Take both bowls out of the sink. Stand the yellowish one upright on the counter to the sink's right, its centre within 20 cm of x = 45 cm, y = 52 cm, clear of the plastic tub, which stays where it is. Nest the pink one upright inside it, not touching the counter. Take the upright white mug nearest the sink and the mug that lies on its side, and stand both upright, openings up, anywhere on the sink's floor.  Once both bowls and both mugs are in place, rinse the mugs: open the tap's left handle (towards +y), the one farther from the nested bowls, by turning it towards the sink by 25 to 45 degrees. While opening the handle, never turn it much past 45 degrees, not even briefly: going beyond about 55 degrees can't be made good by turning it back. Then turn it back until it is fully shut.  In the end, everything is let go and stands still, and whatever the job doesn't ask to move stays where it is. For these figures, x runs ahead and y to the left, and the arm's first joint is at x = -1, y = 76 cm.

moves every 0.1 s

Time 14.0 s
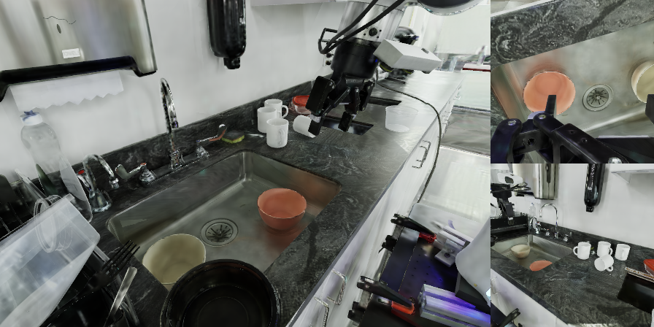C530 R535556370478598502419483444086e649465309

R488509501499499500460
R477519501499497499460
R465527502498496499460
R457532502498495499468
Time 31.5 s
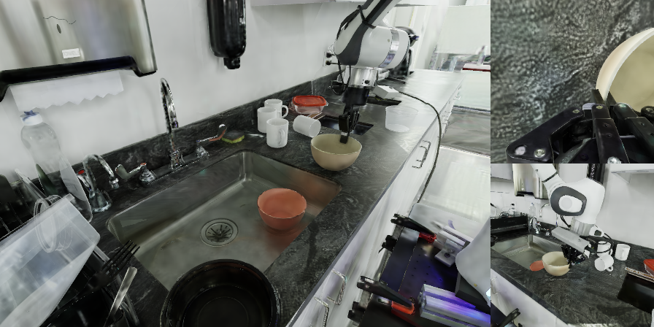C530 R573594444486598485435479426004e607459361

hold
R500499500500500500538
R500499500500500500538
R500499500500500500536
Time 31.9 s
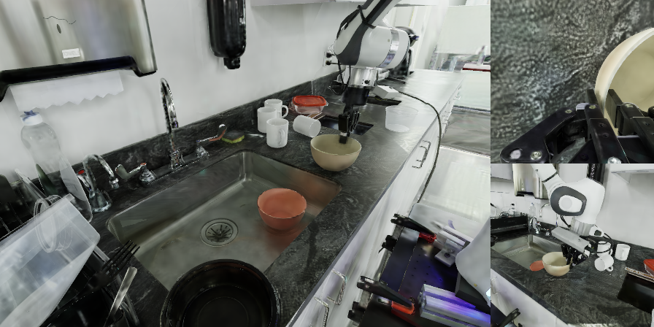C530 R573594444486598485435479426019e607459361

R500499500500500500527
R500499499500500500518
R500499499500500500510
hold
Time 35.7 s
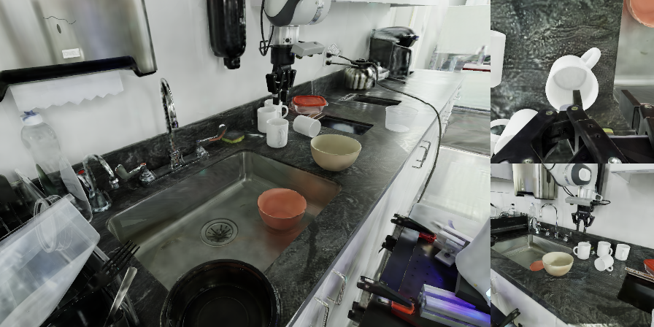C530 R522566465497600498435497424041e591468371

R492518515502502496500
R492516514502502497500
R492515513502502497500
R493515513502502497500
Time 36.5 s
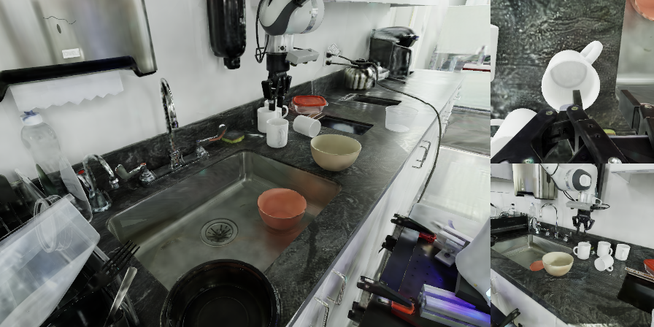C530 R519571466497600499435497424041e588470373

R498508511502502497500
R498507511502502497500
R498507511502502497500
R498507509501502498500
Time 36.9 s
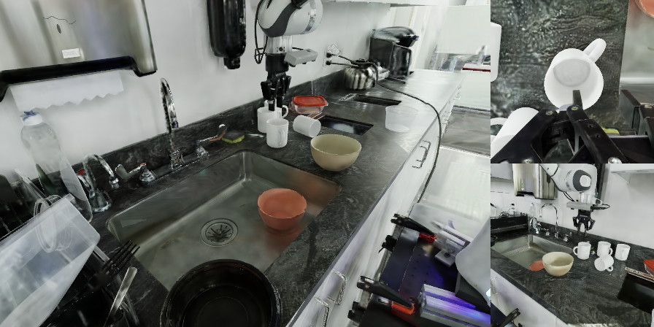C530 R519572467499600500435499424041e588471374

R499506506
R500503504
R501500503
R502498501
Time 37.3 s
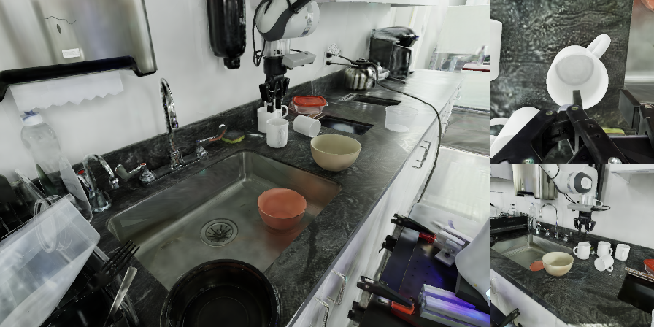C530 R518573469500600500434500425041e587473376

R502498499
R501499498
R501499497
R501499497
R501499497
R502499497
R502499497
R502499497
R497510491
R493520485
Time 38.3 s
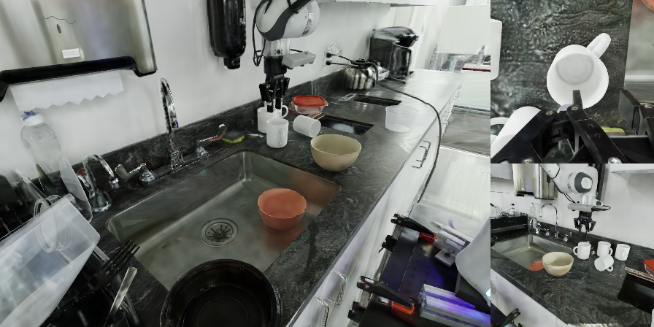C530 R518573469500600500434500425041e587473376

R493520486
R493526490
R495527496
R497529500
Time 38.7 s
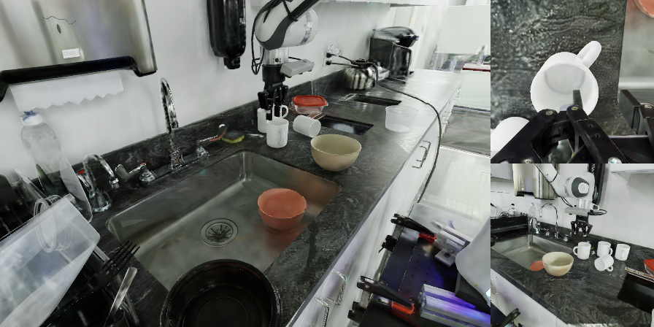C530 R517580465500600499434499425041e586473376

R497528502
R497523502
R497519503
R497516503
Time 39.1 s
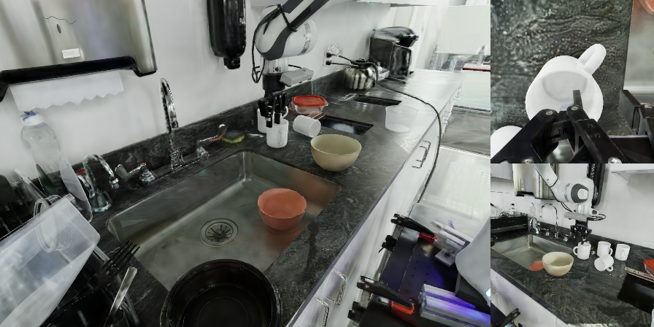C530 R517585465500600498434499425041e585474377

R497514503
R497514502
R497515502
R497515502
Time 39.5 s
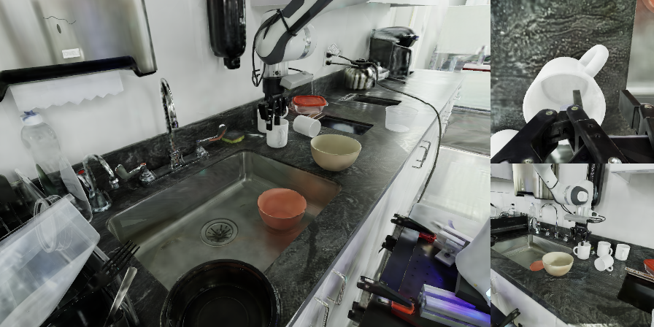C530 R517588465500600499434499425041e584475378

R497513502
R496510502
R496507502
R496505502
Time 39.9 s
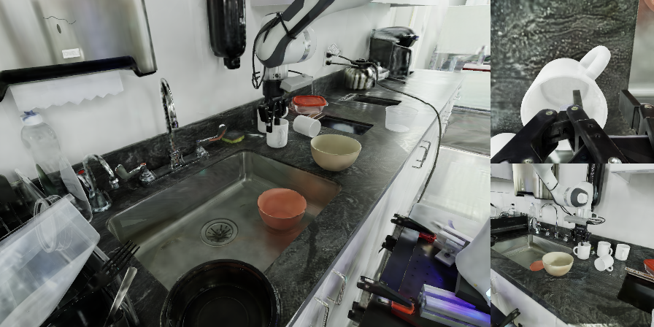C530 R517590465500600498434499425041e584476379

R497505503
R497505503
R498505502
R499504501
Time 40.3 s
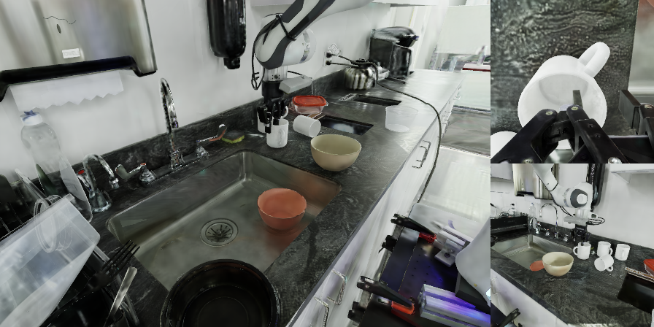C530 R516591465499600499434499425041e584476379

R500502501
R501500502
R502499502
R502499501
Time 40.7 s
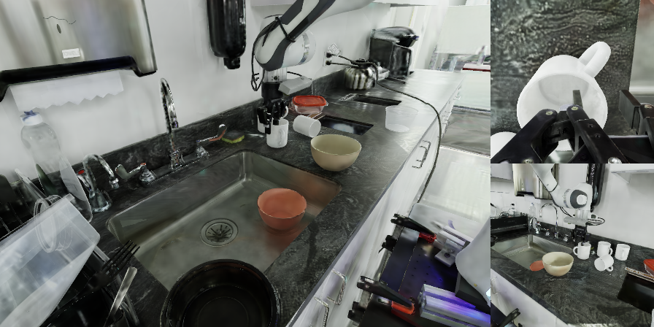C530 R516591465500600500434500425041e583476379

hold
hold
hold
hold
R500499500500500500460
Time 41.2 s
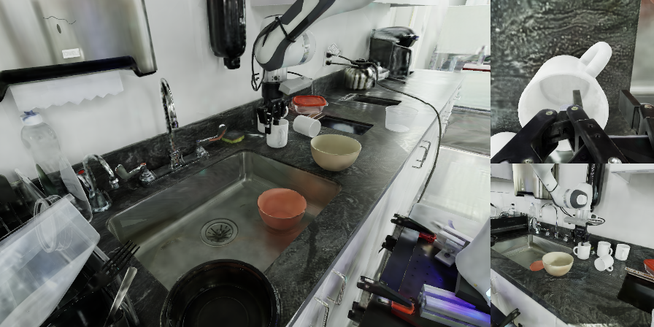C530 R516591465500600500434500425040e583476379

R500499500500500500460
R500499500500500500461
R500499500500500500470
R500499500500500500480
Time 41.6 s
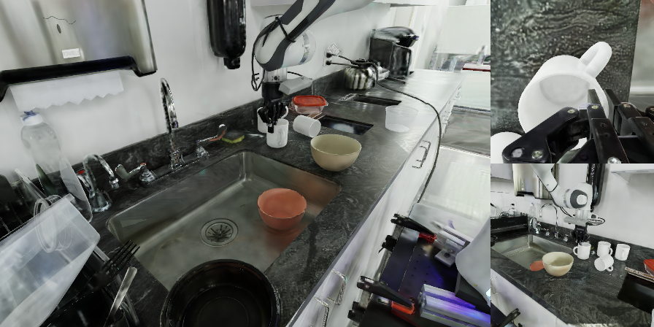C530 R516591466500600500434500425009e583476379

R500499500500500500489
R500500499499500500493
R500500498499500499493
R500500498499500499493
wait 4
R497485494
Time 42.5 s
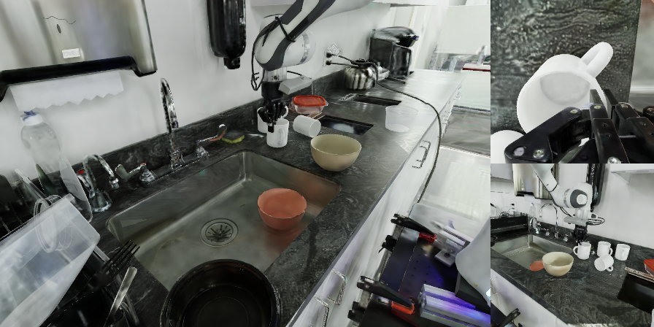C530 R516591465500600500434500425007e583476378

R493469491
R484450482
R477433476
R481443481
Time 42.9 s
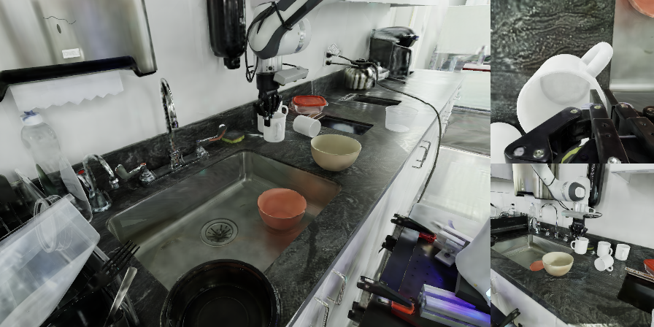C530 R512581460501600499434500425007e583474375

R489460487
R498479496
R503492502
R504496503
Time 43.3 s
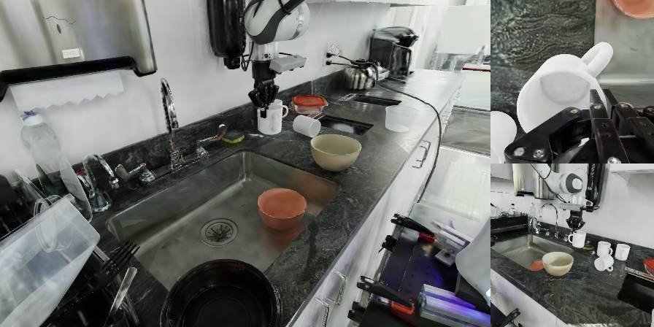C530 R509575457501600499434500425007e584471372

R503496503
R503496503
R501496502
R500496501
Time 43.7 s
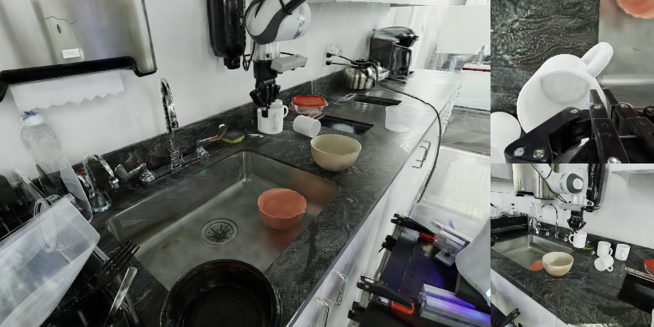C530 R510575458501600499433500426007e585471372

R498496499
R498496499
R499497499
hold
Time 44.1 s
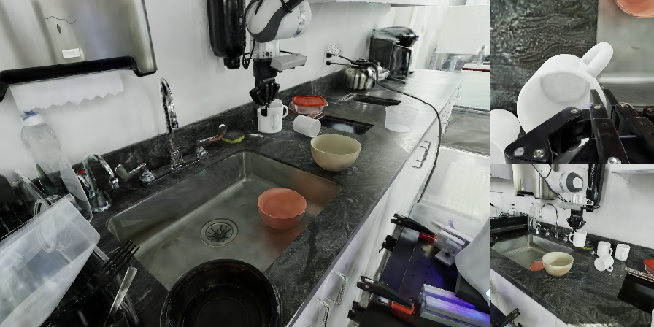C530 R510573458501600500434500425007e585471372

hold
hold
R501502500
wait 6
R491503488501502501493
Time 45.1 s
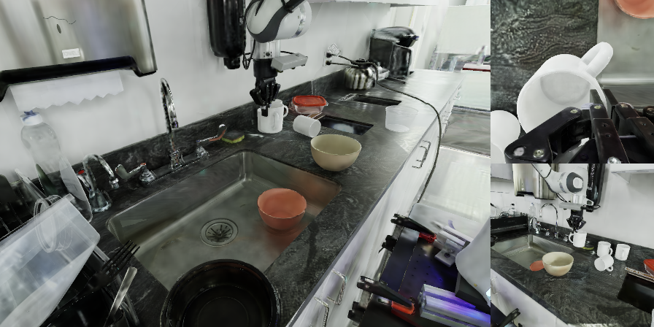C530 R510574458501600499434500425007e585471372

R482507476501505501493
R479507472501506501493
R475509466501508501493
R474510464501509500493
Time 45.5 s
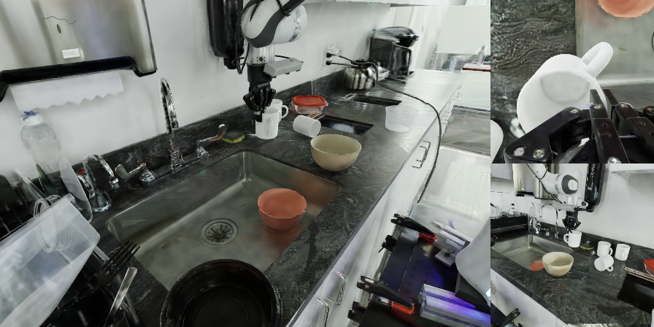C530 R504576450500600499431499428007e584470370

R473511463501510500493
R479509471501508500493
R481516474502508501493
R483523477502508501493
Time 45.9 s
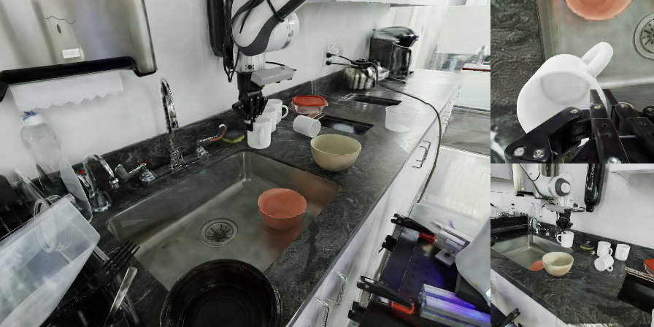C530 R497580440500600499426499433006e582470368

R482530476502508500493
R485526481501506500493
R486533486501505500493
R487539491501504500493
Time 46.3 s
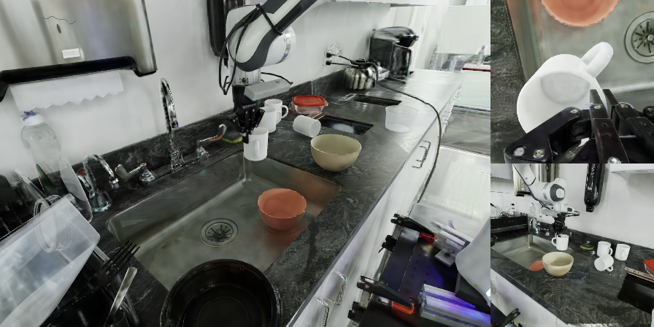C530 R494586434500600499424499435006e580471367

R488547493501504500493
R490541496501504500493
R490544497501503500493
R490545498502503500493
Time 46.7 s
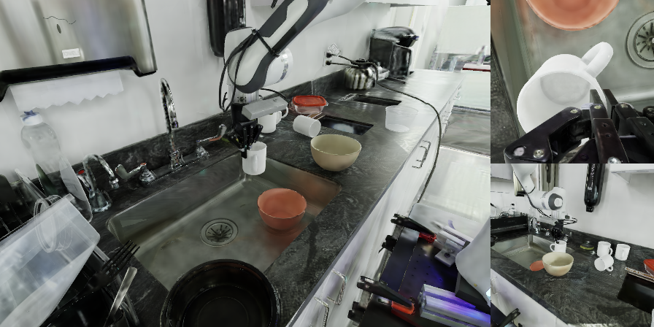C530 R493599431500600499423499436006e576475369

R491549498502503500493
R492540499
R493541500
R493539502
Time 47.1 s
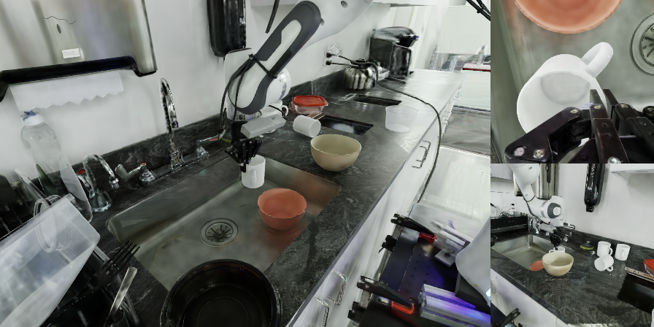C530 R492610429500600499423499437006e572479372

R494538503
R494536503
R494526504
R494522505
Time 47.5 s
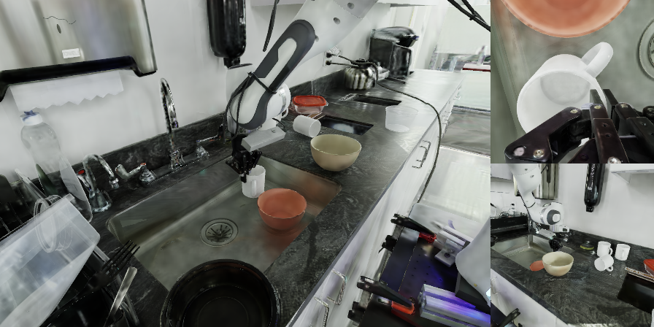C530 R492619428500600499423499437006e569483374

R494519506
R493518506
R493518506
R493517507
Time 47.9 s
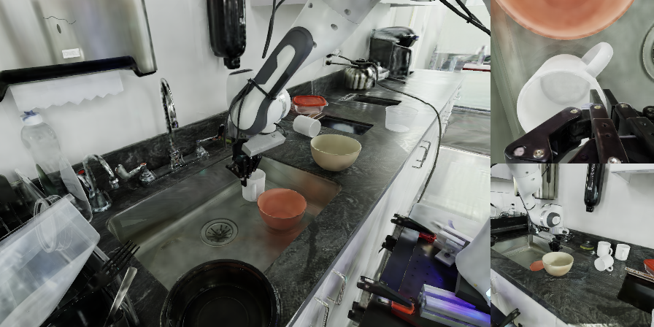C530 R492622428500600499423499437006e568485374

R494517507
R494517507
R494516507
R494513507
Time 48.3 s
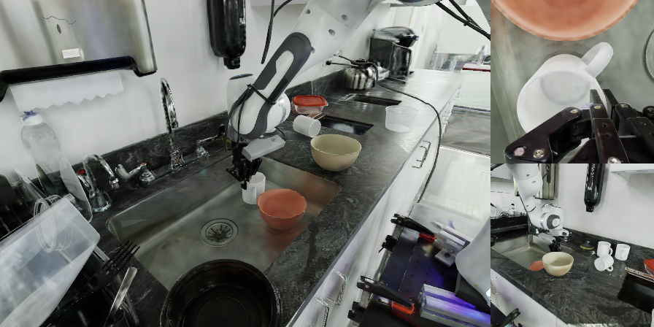C530 R492625428500600499423499437006e567486375

R494511507
R494508507
R494507507
R494507507
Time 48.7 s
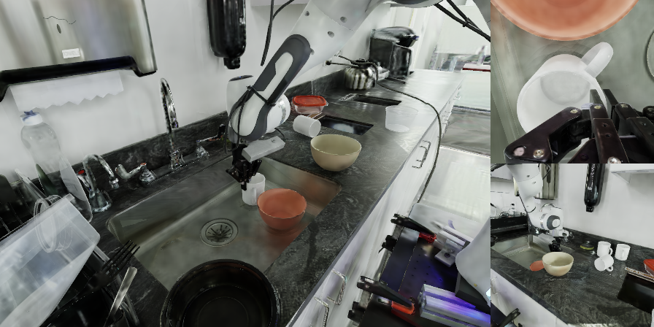C530 R491626428500600499423499437006e567487376

R494507507
R495507506
R497505505
R499503503
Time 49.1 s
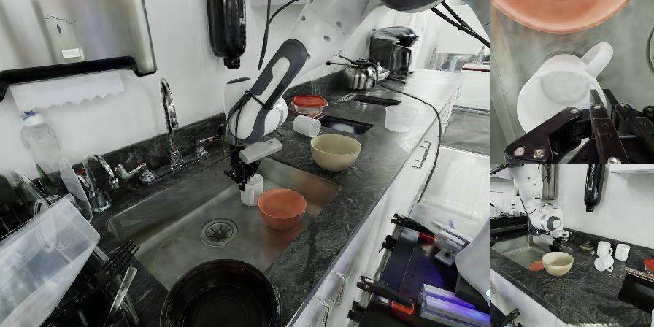C530 R490627430500600500421500438007e565489376

R500501502
hold
hold
hold
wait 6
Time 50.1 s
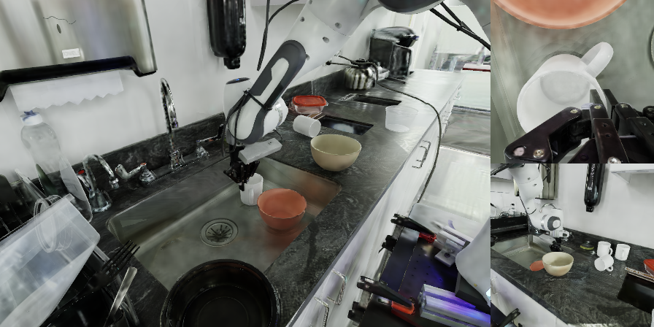C530 R490628430500600501421500439006e564489375

R502500499499499500535
R502500499499499500535
R502500499499499500534
R502500499499499500525
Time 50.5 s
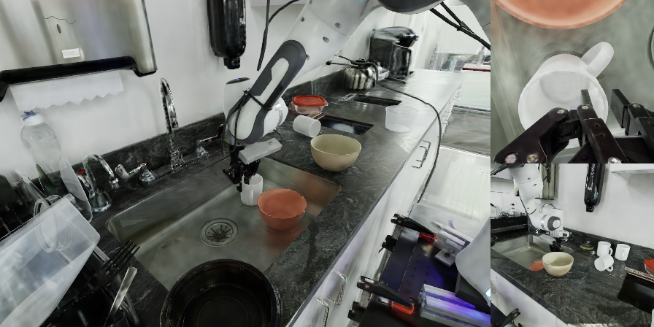C530 R490628430500600501421500439030e564489376

R502500499499499500516
R501500499499499500508
R501500498
R500500497
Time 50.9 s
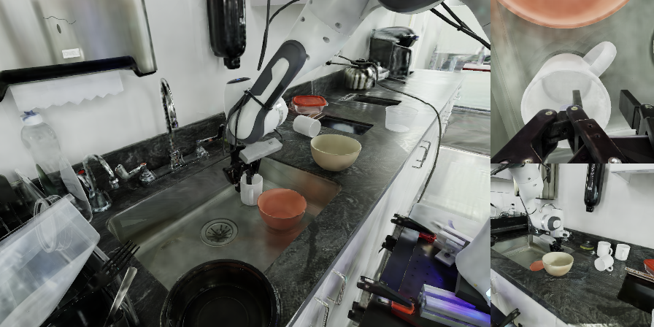C530 R490628431500600501421500438042e565489376

R500500497
R500500497
R500499498
hold
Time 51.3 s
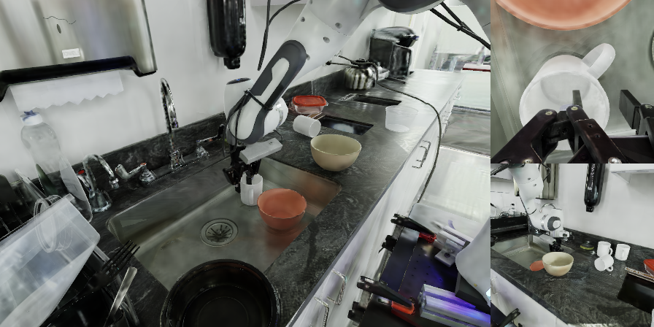C530 R490628430500600500422500438042e565489376

hold
R500482499
R500465499
R502444497501501498500
R504427494503502496500
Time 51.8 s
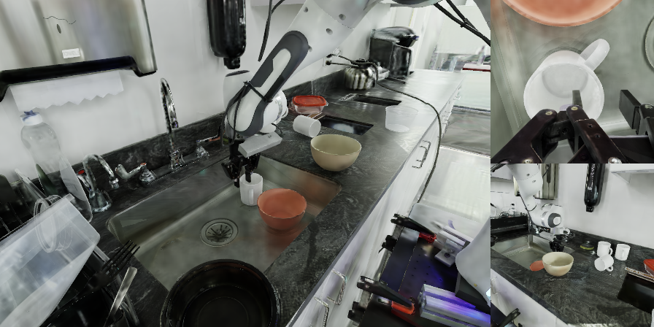C530 R489620431500600500422500438042e567486374

R511439479504503495500
R519459465505504493500
R525480454506505492500
R523493463505505493500
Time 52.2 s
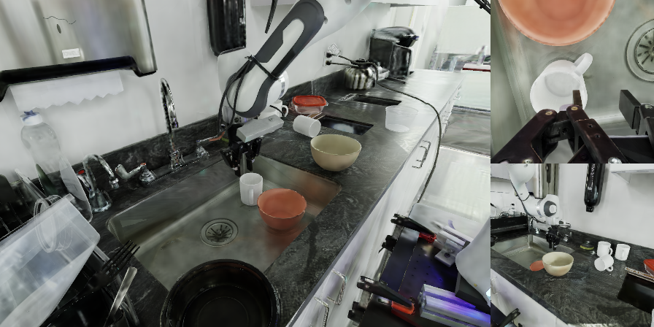C530 R492608422505600503422506438042e571477367

R524499464506505494500
R525501466506506494500
R525501465507506495500
R520499471506505496500
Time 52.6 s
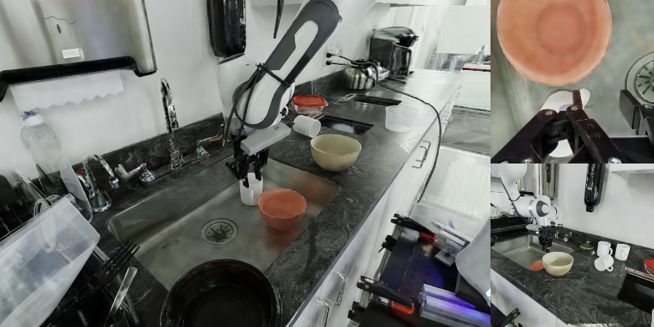C530 R498610411512599505421513440042e573473361

R516498474506504498500
R514497479506504499500
R512497482506504499500
R510497484506504500500
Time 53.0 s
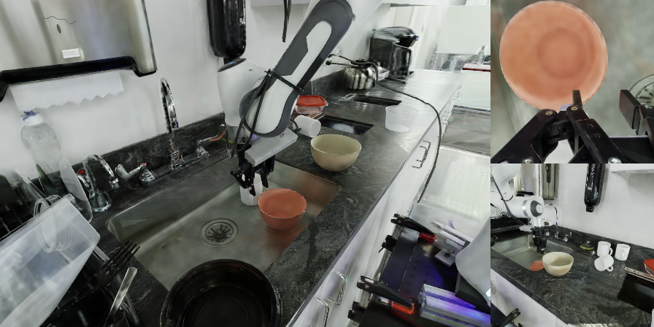C530 R503611403517598507421517442042e574471358

R507497487505504501500
R505497490505503501500
R504497493505503501500
R504497494505503501500
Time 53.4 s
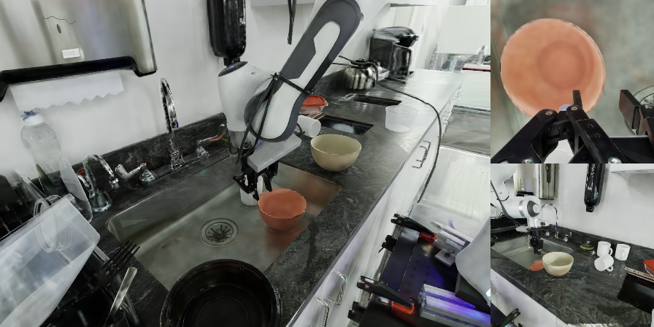C530 R505612399518598508420520443042e574470356

R503497494505503501500
R503497494504503502500
R501496496504503502500
R500495499504503502500
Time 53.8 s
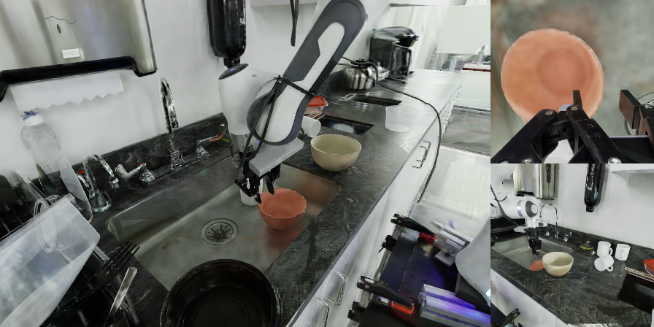C530 R506612397519598509420521443042e575470355

R499495501504503502500
R498495502504503503500
R498495503504502502500
R498495503504502502500
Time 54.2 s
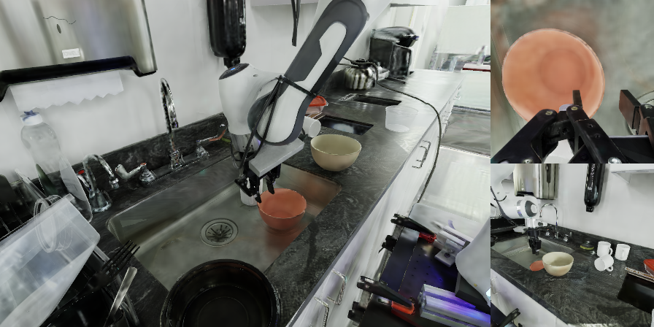C530 R506612397519598510420521444042e575469354

R498496501503502502500
R499497500
hold
hold
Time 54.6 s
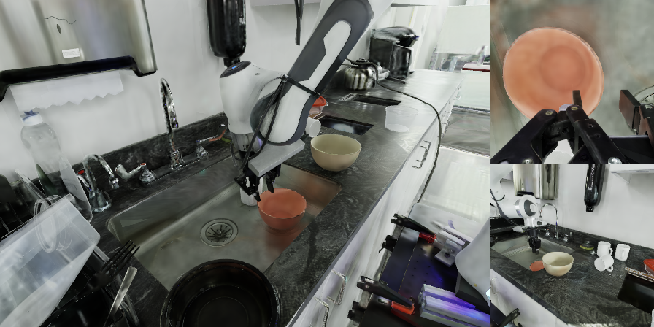C530 R506611397517598512418521446042e575469353

hold
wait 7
R498514501
R497525501
R497526501
